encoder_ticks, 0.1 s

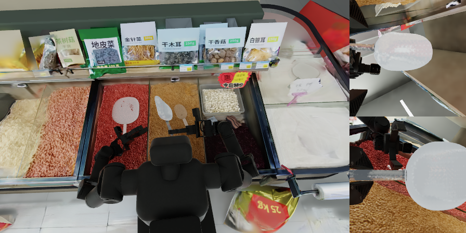R joints -7 -31 4 -118 -103 72 -16, 370 -17 168, 20 86 -47, 45 -51 -74, 22. L joints 0 37 -8 -88 89 48 -56, 409 134 191, 34 -89 32, -37 19 91, 102. Camera -195 -9 1281, 52 -3 -85, -8 -100 -1
1970,1696,2093,709,881,2864,1861,22,2046,2472,1956,1042,3065,2591,1416,102

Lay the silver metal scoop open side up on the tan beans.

1879,1642,2184,701,809,2878,1695,0,2051,2492,1964,1066,3056,2592,1396,107
